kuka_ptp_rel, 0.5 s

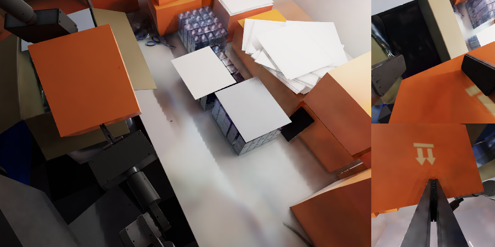R joints 134 -101 30 100 42 -41 -1, 312 150 347, 15 98 -10, -99 15 1, 0. L joints -68 40 43 -111 -110 85 -91, 405 467 386, 33 17 -93, 69 -71 11, 85. Camera 266 -227 958, 33 33 -89, 71 -70 0

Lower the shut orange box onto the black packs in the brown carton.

R: PTP_REL {A1 1.26, A2 -2.79, A3 -3.93, A4 -2.54, A5 -5.20, A6 2.26, A7 5.70}
L: PTP_REL {A1 -2.58, A2 -3.22, A3 0.35, A4 0.02, A5 1.32, A6 3.65, A7 4.91}
L: GRIP(85.9)
